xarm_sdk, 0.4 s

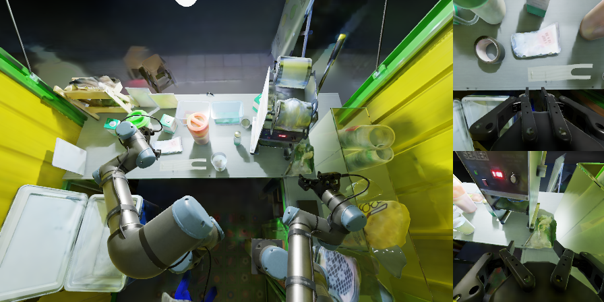R 382 -374 235, 71 14 -69, 19 -98 -1, 88. L 459 422 162, 0 0 -100, 5 -100 0, 30. Camera 118 4 1117, 38 2 -92, 5 -100 -1
right.set_servo_cartesian([382.2, -373.9, 234.7, -179.5, -46.6, 10.3])
right.set_gripper_position(850)
left.set_servo_cartesian([458.6, 422.4, 161.6, -179.9, 0.2, 2.8])
left.set_gripper_position(288)

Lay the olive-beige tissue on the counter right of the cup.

right.set_servo_cartesian([423.5, -388.9, 201.3, -179.0, -53.0, 11.9])
left.set_servo_cartesian([458.5, 422.2, 161.7, -179.9, 0.2, 2.9])
left.set_gripper_position(293)
